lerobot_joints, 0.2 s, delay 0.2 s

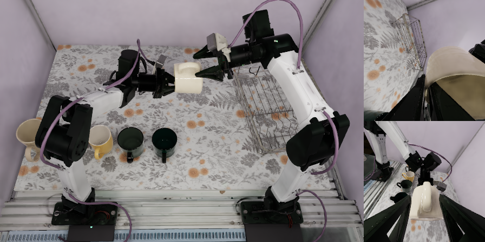R joints 18 100 106 -56 -59 -61, 345 -46 355, 5 92 -39, 97 5 24, 54. L joints -22 105 66 18 62 -60, 372 1 227, 9 -98 -17, -17 -18 97, 8. Camera -187 37 939, 51 -5 -86, -1 -100 4
{"right_j1.pos": 18.1, "right_j2.pos": 100.1, "right_j3.pos": 106.1, "right_j4.pos": -56.2, "right_j5.pos": -59.3, "right_j6.pos": -61.5, "right_grip.pos": 58, "left_j1.pos": -21.6, "left_j2.pos": 104.6, "left_j3.pos": 65.9, "left_j4.pos": 17.6, "left_j5.pos": 62.0, "left_j6.pos": -60.3, "left_grip.pos": 8}

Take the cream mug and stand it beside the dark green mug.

{"right_j1.pos": 18.2, "right_j2.pos": 100.0, "right_j3.pos": 106.3, "right_j4.pos": -57.6, "right_j5.pos": -57.4, "right_j6.pos": -61.5, "right_grip.pos": 100, "left_j1.pos": -21.3, "left_j2.pos": 104.2, "left_j3.pos": 65.7, "left_j4.pos": 19.4, "left_j5.pos": 62.8, "left_j6.pos": -60.1, "left_grip.pos": 0}
